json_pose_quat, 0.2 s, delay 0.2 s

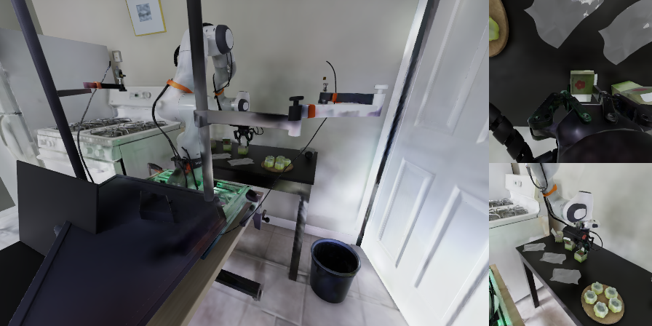R 557 1 62, 1 -1 -100, -5 100 -1, 53. Camera -618 -512 446, 85 37 -38, 40 -92 0
{"arm": {"position": [0.557, 0.001, 0.062], "rotation": [0.007, -0.026, 1.000, -0.005], "gripper": 0.053}}

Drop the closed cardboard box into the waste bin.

{"arm": {"position": [0.551, 0.003, 0.043], "rotation": [0.001, -0.030, 1.000, -0.001], "gripper": 0.084}}
